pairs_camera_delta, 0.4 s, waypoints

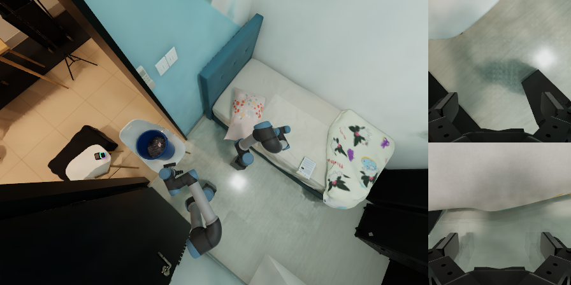R 567 -102 1539, -50 9 86, 22 -95 22, 85. L -335 274 1169, -2 24 97, 98 -21 7, 85. Camera 1964, 1 -22 -97

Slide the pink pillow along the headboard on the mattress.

R: position x=-78 y=-1 z=+8 rotation rx=+0.0 ry=+1.3 rz=+5.9 | L: position x=+0 y=+0 z=+0
